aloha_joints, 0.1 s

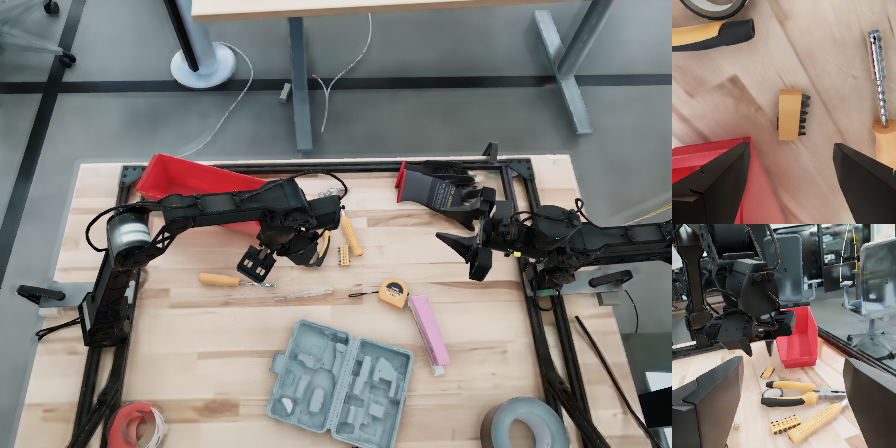R joints -5 10 1 9 16 9, 71 -220 199, 36 93 2, 92 -36 -15, 51. L joints 14 121 96 -77 -14 48, 125 126 77, 18 25 -95, -81 58 0, 48. Camera -323 53 1052, 44 -7 -89, -14 -99 1
[0.252, 2.111, 1.679, -1.344, -0.238, 0.841, 0.60, -0.093, 0.173, 0.020, 0.163, 0.271, 0.150, 0.64]

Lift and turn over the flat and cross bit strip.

[0.254, 2.114, 1.655, -1.323, -0.237, 0.842, 0.57, -0.041, 0.267, 0.024, 0.238, 0.332, 0.105, 0.62]
